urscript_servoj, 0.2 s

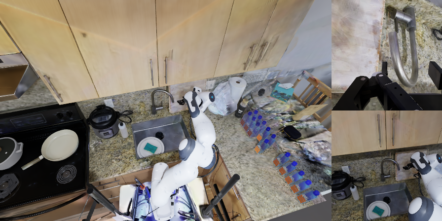R joints 80 -37 -101 -106 14 135 -75, 644 -264 501, 62 45 -64, -59 81 0, 62. Camera -342 21 1596, 63 -10 -77, -16 -99 0
servoj([1.3879, -0.6377, -1.7633, -1.8455, 0.2461, 2.3556, -1.3069])
rq_move(76)

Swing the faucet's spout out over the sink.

servoj([1.7003, -0.7928, -1.9733, -1.5934, 0.0991, 2.2105, -1.3394])
